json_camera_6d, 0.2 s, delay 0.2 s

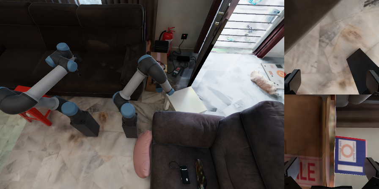R 178 -281 1643, -4 -82 58, 0 -58 -82, 85. L -601 -202 1252, 0 55 83, 71 59 -39, 85. Camera 1698, 0 -53 -85
{"right": {"position": [0.178, -0.281, 1.643], "rotation": [-0.999, 0.027, -0.023, 0.003, -0.577, -0.817], "gripper": 0.085}, "left": {"position": [-0.601, -0.202, 1.252], "rotation": [0.707, -0.588, 0.393, 0.707, 0.590, -0.390], "gripper": 0.085}}

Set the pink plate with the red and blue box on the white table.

{"right": {"position": [0.179, -0.283, 1.644], "rotation": [-0.999, 0.026, -0.022, 0.003, -0.573, -0.819], "gripper": 0.085}, "left": {"position": [-0.601, -0.202, 1.252], "rotation": [0.707, -0.588, 0.393, 0.707, 0.590, -0.390], "gripper": 0.085}}
